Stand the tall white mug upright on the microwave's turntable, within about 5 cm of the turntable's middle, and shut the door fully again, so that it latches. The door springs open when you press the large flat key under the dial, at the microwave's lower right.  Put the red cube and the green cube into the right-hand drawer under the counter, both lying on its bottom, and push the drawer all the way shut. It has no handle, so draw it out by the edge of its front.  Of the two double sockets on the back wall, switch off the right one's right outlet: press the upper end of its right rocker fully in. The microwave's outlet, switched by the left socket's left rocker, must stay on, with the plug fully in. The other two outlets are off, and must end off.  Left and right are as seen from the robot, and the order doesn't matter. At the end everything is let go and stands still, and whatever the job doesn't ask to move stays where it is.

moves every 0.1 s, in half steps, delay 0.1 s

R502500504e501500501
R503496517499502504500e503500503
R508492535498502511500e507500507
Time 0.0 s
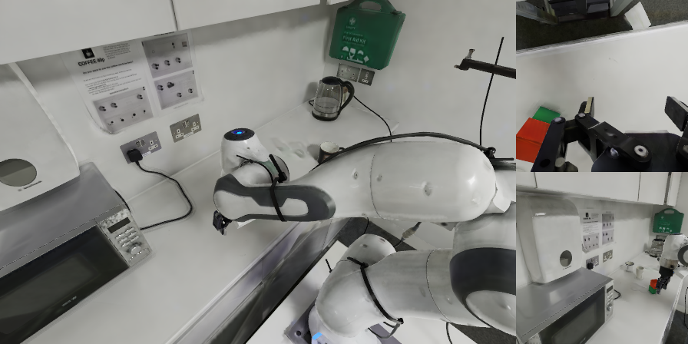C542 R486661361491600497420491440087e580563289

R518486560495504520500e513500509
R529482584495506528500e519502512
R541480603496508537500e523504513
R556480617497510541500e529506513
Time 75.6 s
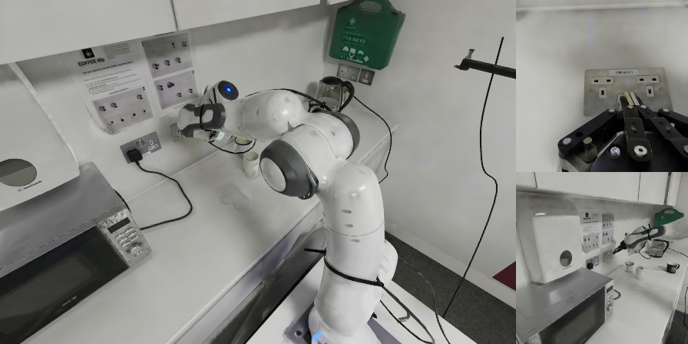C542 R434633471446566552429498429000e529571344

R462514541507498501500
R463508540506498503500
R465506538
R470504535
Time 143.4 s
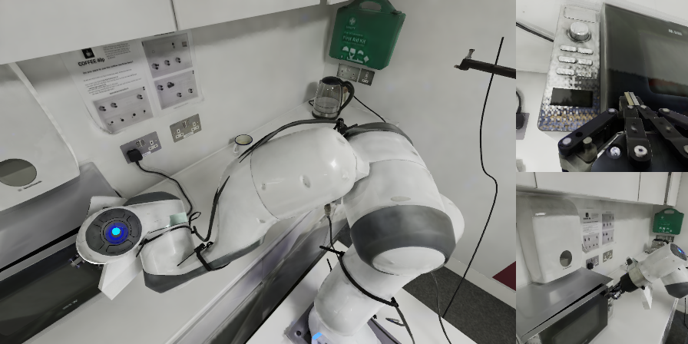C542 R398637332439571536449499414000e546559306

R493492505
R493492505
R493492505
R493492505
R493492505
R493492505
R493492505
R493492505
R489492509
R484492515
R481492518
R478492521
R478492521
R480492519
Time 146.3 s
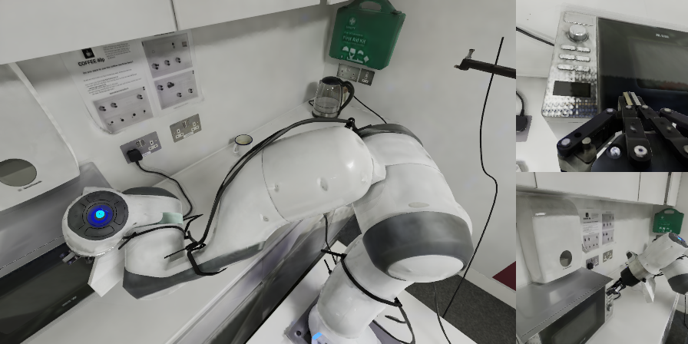C542 R402630329444576533446497416007e551558303

R596460464494512480540
R571484473494508486540
R546500480495504490540
R535512483497502492540
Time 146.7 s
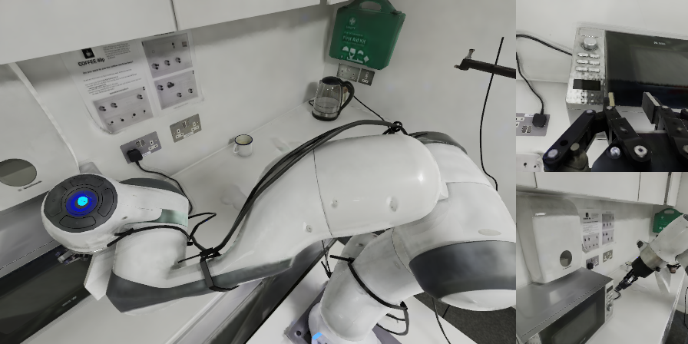C542 R411621326451580535441499419044e560558298

R532516483497500492539
R530514482495500493530
R528510482497500494521
R522504488498500496512
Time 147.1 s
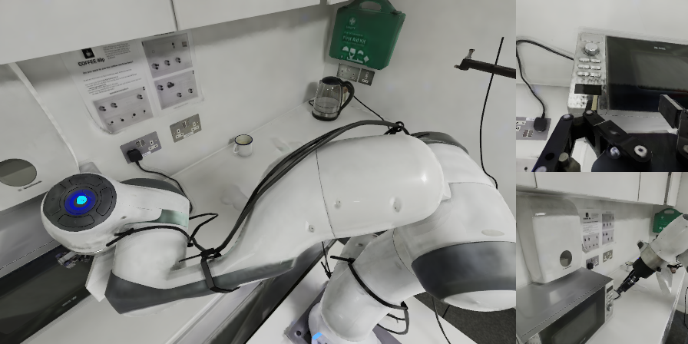C542 R413623324453581534441499419080e561559297

R517500494
R510498498
R503498503
hold
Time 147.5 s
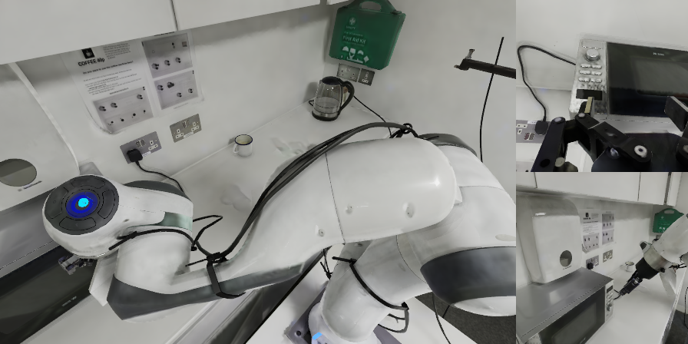C542 R415623323454582534441500419087e563559296

R497500503
R496500502
R496502499
R496502499
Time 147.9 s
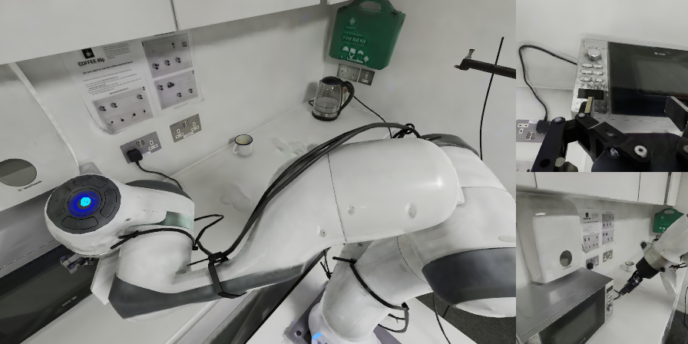C542 R416623324454582534441500420087e563559296

R496502499
R496502499
R496502499
R496502499
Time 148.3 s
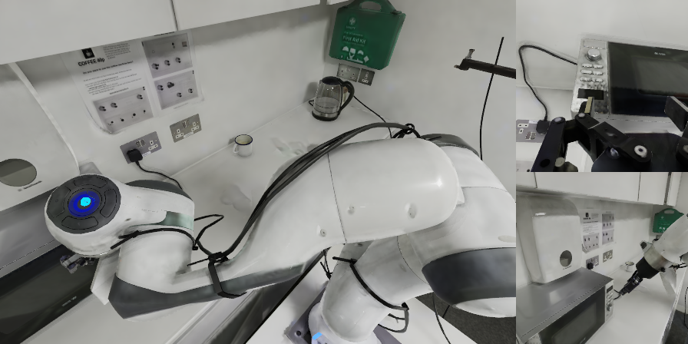C542 R416623324454582534441500420087e563559296

R496502499
R496500499
R496500499
R496500499
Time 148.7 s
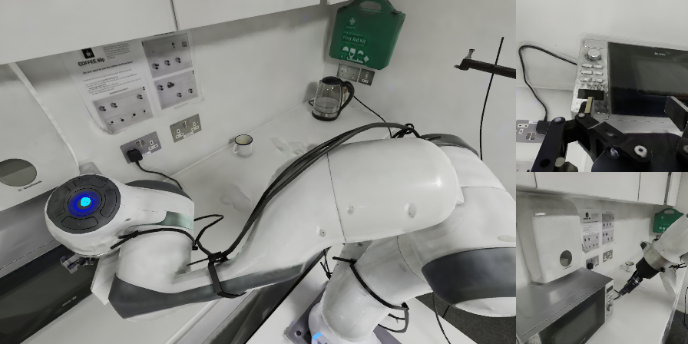C542 R416623324454582534441500420087e563559296

R496498499
R496498499
R496498499
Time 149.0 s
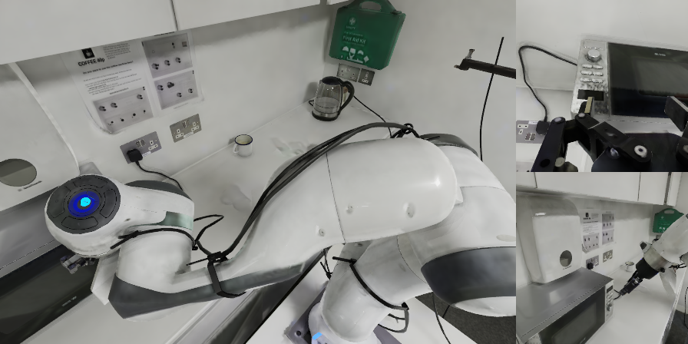C542 R416623324454582534441500420087e563559296

R496498499
R496498499
R496498499
done
